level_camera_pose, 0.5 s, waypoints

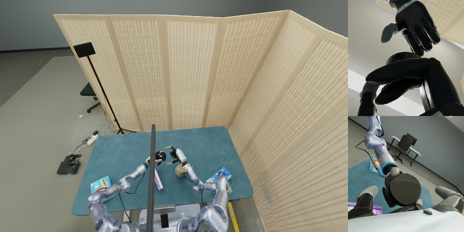R -68 974 516, -99 9 -8, -12 -54 84, 96, tips 2 75 131, -8 160 134, -17 81 89, -32 82 77, -48 77 69. L -104 993 519, 76 -65 4, 25 34 91, 63, tips 13 85 127, 29 142 142, 39 79 103, 47 80 80, 66 76 77. Camera 1246, -1 73 69, 100 2 0
R483744379401509492488446584096t500500500i500500500m500500500r500500500l500500500 L474748380576435504525534591063t500500500i500500500m500500500r500500500l500500500

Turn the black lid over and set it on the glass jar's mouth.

R477746380401509492489447584094 L474748380576435504524534591045
